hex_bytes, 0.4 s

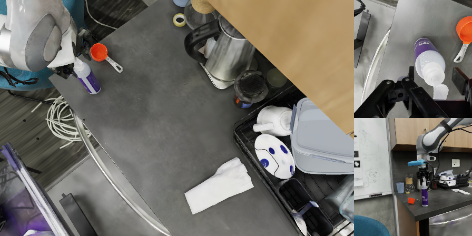R -270 789 387, 0 100 0, 53 0 85, 58. Camera 952, 0 96 29, 100 0 0

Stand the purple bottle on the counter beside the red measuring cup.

80780166280D80C80F000
